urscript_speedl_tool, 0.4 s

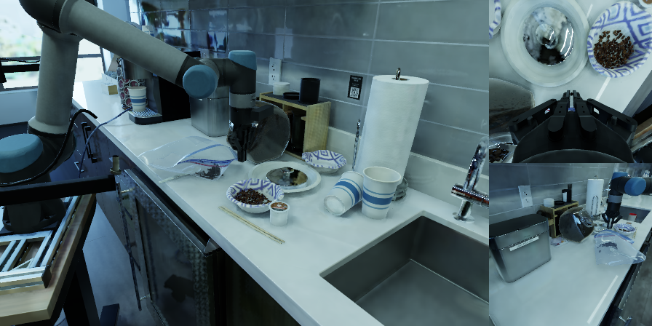R -3 376 915, 0 100 0, -51 0 -86, 7. Camera 460, 0 40 92, 100 -1 0

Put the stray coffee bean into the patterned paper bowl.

speedl(in_tool([0.201, 0.206, 0.018, -0.14, 0.57, 0.85]), a=5)
rq_move(255)
